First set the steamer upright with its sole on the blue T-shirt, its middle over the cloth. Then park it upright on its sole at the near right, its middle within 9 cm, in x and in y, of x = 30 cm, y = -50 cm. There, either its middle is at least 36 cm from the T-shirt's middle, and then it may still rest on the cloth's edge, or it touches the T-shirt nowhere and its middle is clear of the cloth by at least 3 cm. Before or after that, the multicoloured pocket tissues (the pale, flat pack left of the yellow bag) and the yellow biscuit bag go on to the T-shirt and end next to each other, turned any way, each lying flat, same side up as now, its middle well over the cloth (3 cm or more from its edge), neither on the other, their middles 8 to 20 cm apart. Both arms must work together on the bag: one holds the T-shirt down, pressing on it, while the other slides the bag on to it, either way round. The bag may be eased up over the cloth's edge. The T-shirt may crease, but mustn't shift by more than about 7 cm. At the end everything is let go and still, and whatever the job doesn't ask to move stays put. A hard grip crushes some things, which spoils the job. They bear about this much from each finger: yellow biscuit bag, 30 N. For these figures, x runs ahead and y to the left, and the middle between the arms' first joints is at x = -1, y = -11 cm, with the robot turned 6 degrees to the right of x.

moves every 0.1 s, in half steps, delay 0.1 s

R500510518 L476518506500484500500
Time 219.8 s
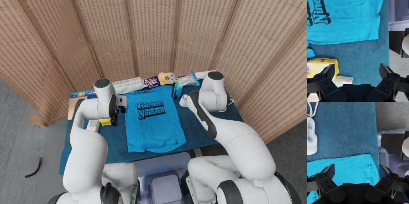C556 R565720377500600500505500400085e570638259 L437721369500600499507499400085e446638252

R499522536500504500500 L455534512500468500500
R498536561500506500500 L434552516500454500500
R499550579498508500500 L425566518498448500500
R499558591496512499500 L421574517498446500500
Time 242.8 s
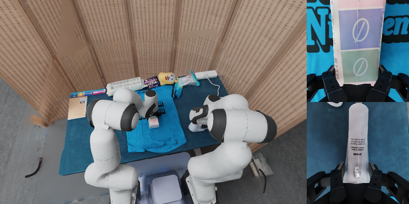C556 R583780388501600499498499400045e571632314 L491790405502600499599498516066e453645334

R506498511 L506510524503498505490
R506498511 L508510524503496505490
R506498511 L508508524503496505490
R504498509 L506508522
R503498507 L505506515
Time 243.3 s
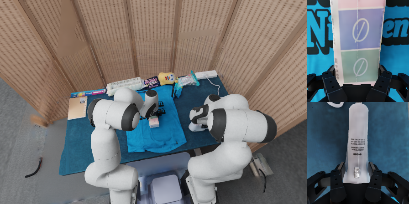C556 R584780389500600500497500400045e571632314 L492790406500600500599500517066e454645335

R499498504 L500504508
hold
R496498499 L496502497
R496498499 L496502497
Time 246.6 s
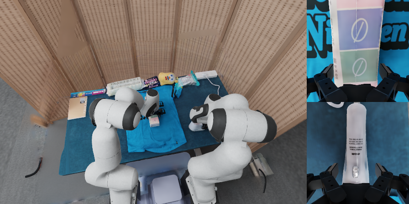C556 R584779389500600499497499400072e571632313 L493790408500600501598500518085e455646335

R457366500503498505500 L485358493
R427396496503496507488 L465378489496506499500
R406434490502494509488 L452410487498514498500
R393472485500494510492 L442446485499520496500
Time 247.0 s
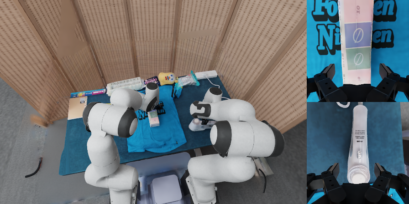C556 R578765391498600500498500400065e571630301 L492773411499600503599500515085e453639325

R416494482498496508500 L451476480497516495500
R420504482496496509492 L447494481497520495500
R418504484498496510492 L443500487497524495500
R409504488498496512495 L436502492499528494500
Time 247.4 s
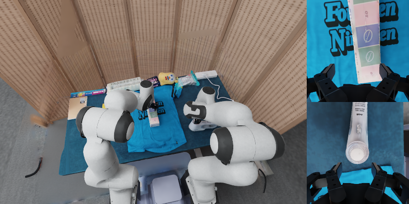C556 R565763390495600500501500400055e570630297 L483768410500600504600500505085e450636319

R425504489498496508500 L450500496501520494500
R422506493498496508492 L445498498503522493500
R418508494500496508492 L444498497503524493500
R407508496500496510492 L433498497503528493500
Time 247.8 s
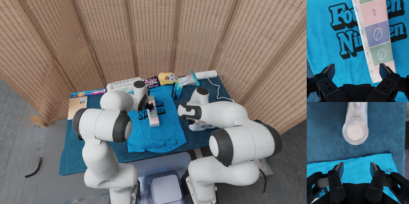C556 R554764388491600498503498400048e569630298 L475768410502600505600498492085e448636318

R425508500500496508500 L445498498503520493500
R422508503502496509492 L442498497503522493500
R417508506502496509492 L441498499505524493500
R405508508502496511495 L435498500505528493500
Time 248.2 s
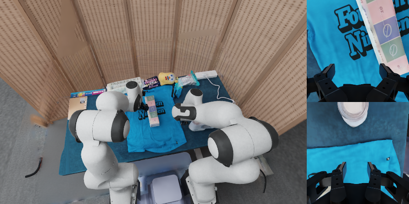C556 R542765387487599497506498400039e567630300 L466769411505600506598496480085e446635317

R423506509502496509500 L445498498505520495500
R419508509502496509492 L444498497505522495500
R417508510502496509492 L441498499505524493500
R404508510502496511492 L435500500505528493500
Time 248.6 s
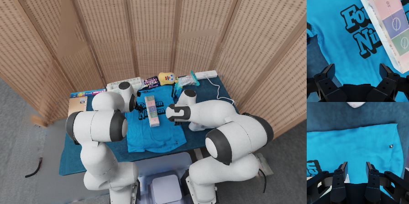C556 R530766386483598497508498400032e565630303 L457769412508599508594495467085e444635316

R421508509500496508500 L447500500503520493500
R419508509500496508492 L443500499503522493500
R415510510500496508492 L443500501505524493500
R404510510502496511495 L436500502505528493500
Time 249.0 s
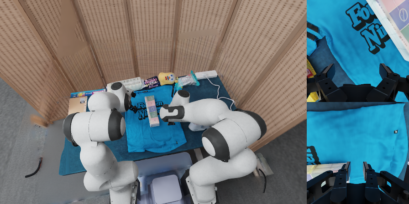C556 R520767386480598496510498401026e563630306 L449769412510599509590494457085e442635316

R421508509502496509500 L449500500503522494500
R417508508502496509492 L447502502503522493500
R413508509502496511492 L446502504503524493500
R402508510502496511492 L440502507504528491500
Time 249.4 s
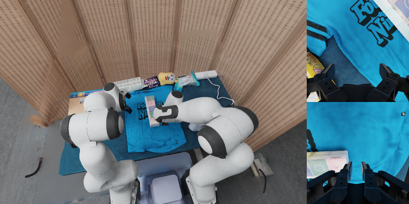C556 R507768386476597495513498401016e559631310 L439769412513599510583495444085e440635316

R420508511502496509500 L452502507502522492500
R417510510502496511492 L449504509500522490500
R413512509502496511492 L447504512500526490500
R402514510502494511495 L440506515502528488500
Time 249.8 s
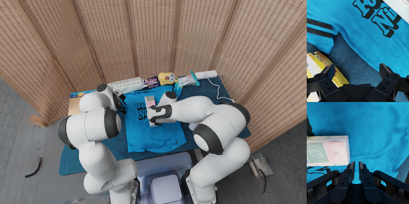C556 R495769385472596494514498401007e555633314 L430768412515598511575496434085e437635316

R418512511502494509500 L452508515500522490500
R417516510502494509500 L450510517500522488500
R414520512502496509500 L448510516502526488500
R404524512502498509490 L441510519502530488500
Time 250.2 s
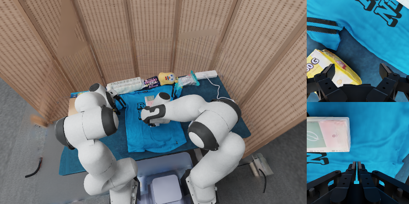C556 R483771385470595493517498401004e550635319 L421768412518598511567496425085e434636317

R420522511503498507496 L452508517502522488500
R417528510 L450508517502522488500
R415532510 L448508518502526488500
R404536510 L439508519502530488500
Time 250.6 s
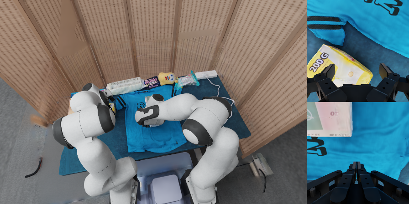C556 R474774384468594493519499402002e546638324 L413768413520597510558497419085e432637319

R420530511 L452508517502522488500
R420536511 L448508518502524488500
R420542513 L444510518503526486500
R414548514 L435508520503530486500
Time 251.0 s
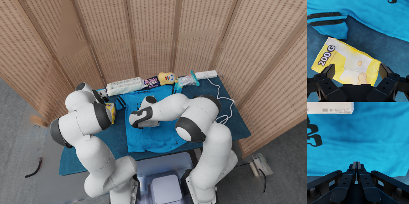C556 R462780384467594492518498402002e539643329 L403769413523597509545497411085e427639321

R432538515 L450508519502522488500
R452546515 L441510521504526489500
R472550517 L439510519504528489500
R484550519 L437508518504530489500
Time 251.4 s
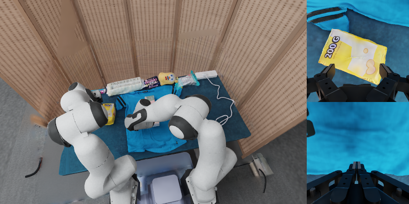C556 R453786383467594492518498402002e533648333 L395769414526596508535498406085e423640323

R487536516 L450508517502522490500
R485528513 L456508516500520490500
R485518513503498505499 L462510515500520490500
R487518514503498505499 L465508514500518492500
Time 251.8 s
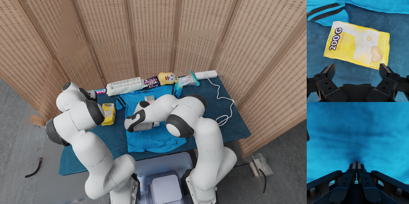C556 R453792384468594493517498401002e530652337 L387769415529595507524500403085e419643326

R488522512 L465508512500516492500
R488526512 L467508510499514494500
R489528512 L470508508499514494500
R489532512 L474508507499512494500
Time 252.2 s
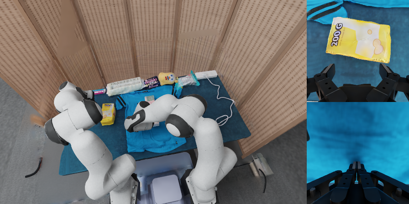C556 R453792384468594493517498401002e530652337 L382769416531595506517500401085e416645327

R489534512 L474506507499512494500
R490536510 L476506508499512494500
R490536510 L480506506499510494500
R490536510 L487506506499506494500
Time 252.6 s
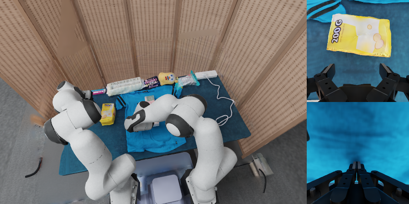C556 R453792384467594493516499401002e530652337 L380769417532595505512501401085e414647328

R492536511 L491506504497504495500
R492536511 L493506503497504495500
R492536511 L495504503497504495500
R492536511 L495504503497504495500
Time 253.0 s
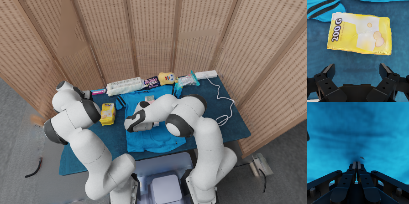C556 R453793384467594493516499401002e530652337 L379770417533594505511501401085e414647329

R492536511 L493504503
R492536511 L493504503
R492536511 L496504501
R492536511
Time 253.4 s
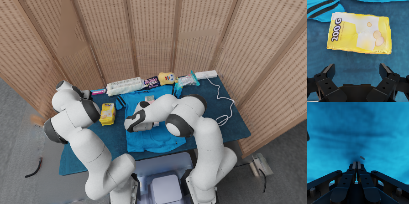C556 R453793384467594493516499401002e530652337 L378770417534594503510500400085e413648330

R492536511
R492536511
R492536511 L502496498
R492536511 L502496498
R492536511 L502496498
R492536511 L502496498
R492536511 L502496498
R492536511 L502496498
R492536511 L502496498
R492536511 L502496498
R492536511 L502496498
R492536511 L502498498
R492536511
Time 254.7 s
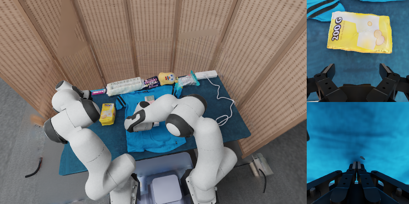C556 R452793384467594493516499401002e530652338 L378770418534594503510500400085e412649330

R492536511
R492536511
R492536511
R492536511 L515528499500508500500
R492536511 L527556499500516500500
R492536511 L526562501500518498500
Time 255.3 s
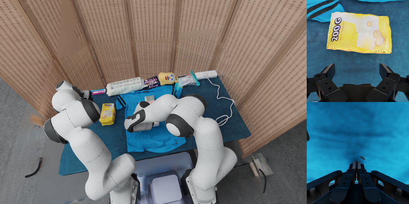C556 R452793384467594493516499401002e530652338 L379771417535594502508499400085e412649330

R492536511 L517584505502512500500
R492536511 L502600511504506503500
R492536511 L494598511
R492536511 L504596511
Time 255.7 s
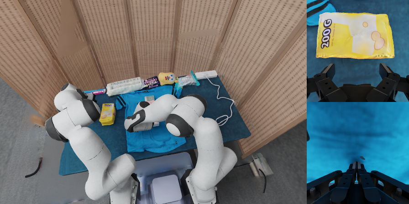C556 R452793384467594493516499401002e530652338 L382780416536593499501499400085e411652333

R492536511 L516588513
R492536511 L542562516504496501500
R492536511 L564540518504492501500
R492536511 L582522520504484501500
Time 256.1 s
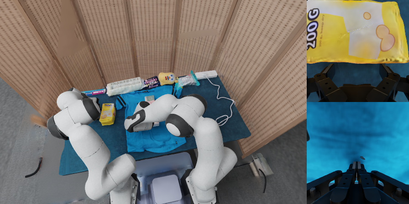C556 R452793384467594493516499401002e530652338 L386791416535594499500498400085e409656337

R492536511 L594510520504476501500
R492536511 L582504516502476500500
R492536509 L587500513502474500500
R492536509 L588498511502472502500
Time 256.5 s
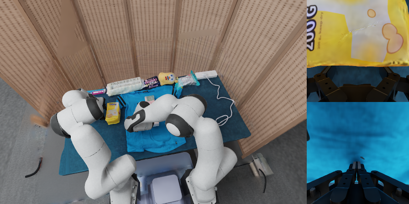C556 R452793384467594493516499401002e530652338 L396793418535593501505499400085e412655338

R492536509 L572498508502474502500
R492536509 L578498509502480502500
R492536509 L581498512502484500500
R492536509 L569498511504486501500
